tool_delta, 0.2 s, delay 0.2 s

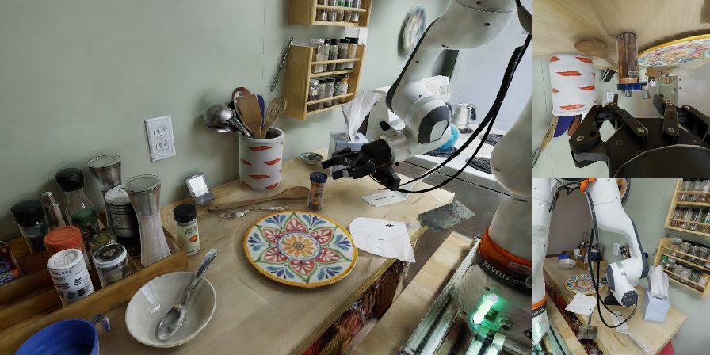R 184 342 719, -93 29 -21, 20 -6 -98, 70. Camera 467, 2 46 89, 100 -3 0

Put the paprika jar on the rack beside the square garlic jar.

R517491525501501498501
